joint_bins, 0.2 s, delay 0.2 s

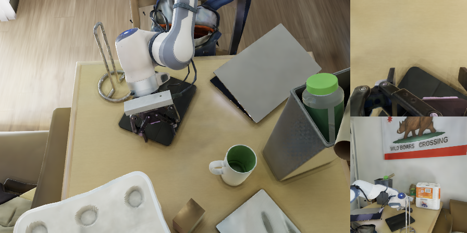R joints 5 75 -14 -51 64 148 119, 888 10 39, 54 32 -78, 32 -93 -17, 88. Camera 1281 112 974, -45 -6 -89, -14 99 0

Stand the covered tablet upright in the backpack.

127 133 128 133 128 128 129 255
